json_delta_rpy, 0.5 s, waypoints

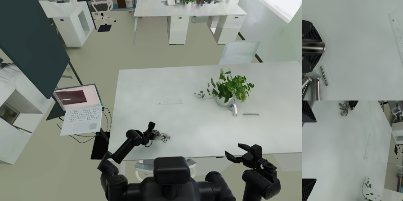R 272 -449 272, 75 31 -59, 39 -92 0, 108. L 537 29 25, 56 -31 -77, -50 -87 -1, 24. Camera -95 66 1234, 64 0 -77, -4 -100 -3

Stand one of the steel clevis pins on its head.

{"left": {"position": {"x": -1.0, "y": -1.8, "z": -0.6}, "rotation": {"roll": 0.0, "pitch": 0.0, "yaw": 0.1}, "grip": 0.00}}
